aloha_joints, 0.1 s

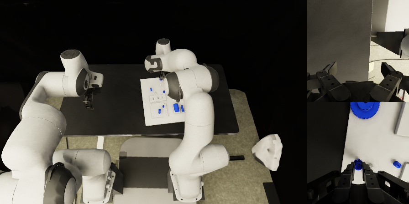R joints 8 36 2 -100 -2 137 41, 655 -134 66, 0 0 -100, -96 -28 0, 14. L joints -1 -40 1 -154 1 112 44, 324 250 297, -4 1 -100, -100 0 4, 85. Camera -182 -46 1140, 50 -2 -86, -3 -100 1
[-0.009, -0.693, 0.009, -2.681, 0.011, 1.949, 0.775, 1.00, 0.142, 0.637, 0.042, -1.748, -0.043, 2.384, 0.709, 0.17]

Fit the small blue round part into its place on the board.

[-0.009, -0.693, 0.009, -2.681, 0.011, 1.949, 0.775, 1.00, 0.143, 0.644, 0.038, -1.743, -0.048, 2.386, 0.713, 0.00]
